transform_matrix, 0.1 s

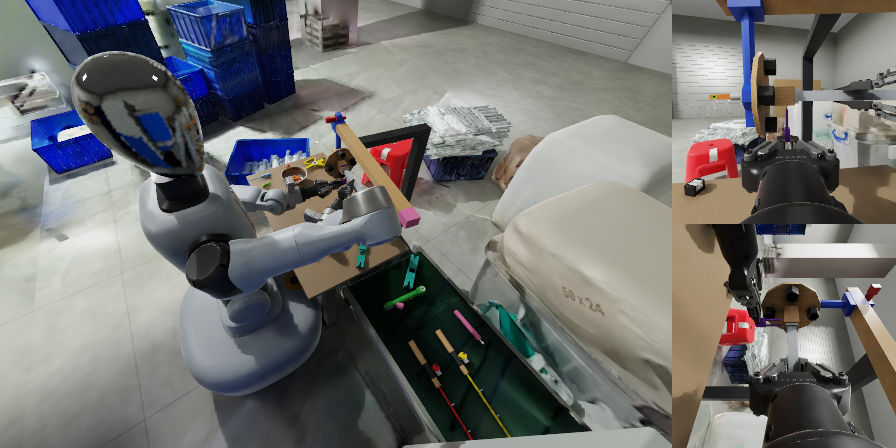R 523 80 618, 81 59 1, -1 0 100, 18. L 529 175 544, 99 -13 0, -13 -99 0, 10. Camera 75 -585 1304, 32 57 -76, 87 -49 0
right matrix: -0.591 -0.009 0.807 0.523 0.807 0.000 0.591 0.080 -0.005 1.000 0.007 0.618; gripper: 0.018
left matrix: -0.005 -0.134 0.991 0.529 -0.003 -0.991 -0.134 0.175 1.000 -0.004 0.005 0.544; gripper: 0.010

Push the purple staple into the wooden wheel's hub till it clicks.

right matrix: -0.590 -0.009 0.808 0.523 0.808 0.001 0.590 0.080 -0.006 1.000 0.007 0.618; gripper: 0.000
left matrix: -0.007 -0.134 0.991 0.529 -0.004 -0.991 -0.134 0.175 1.000 -0.004 0.006 0.547; gripper: 0.000
